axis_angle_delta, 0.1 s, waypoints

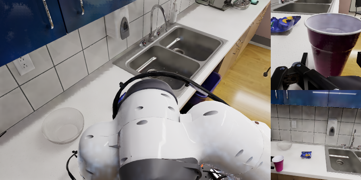R 383 14 61, 21 -95 -24, -97 -22 2, 87. Camera 130 334 881, 44 -54 -72, -78 -63 0

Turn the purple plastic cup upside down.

position: 0.7 -1.8 -0.5; rotation: -0.23 -0.74 0.63 1.8; gripper: 8.7
